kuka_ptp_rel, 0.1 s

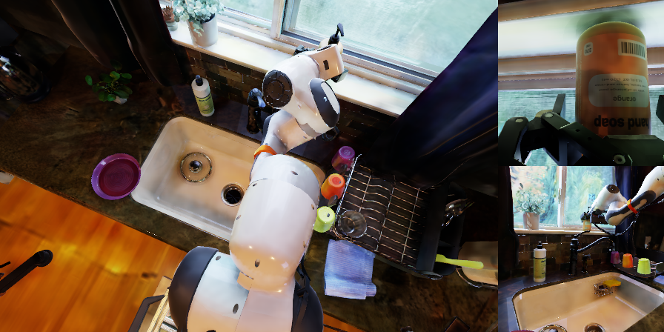R joints 9 32 -8 -81 -51 167 60, 890 59 347, 84 -17 -51, 20 98 0, 90. Camera 306 55 912, 31 13 -94, 41 -91 1

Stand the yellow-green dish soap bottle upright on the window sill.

PTP_REL {A1 1.23, A2 -2.28, A3 -1.11, A4 -2.92, A5 -1.87, A6 0.29, A7 2.11}
GRIP(89.8)
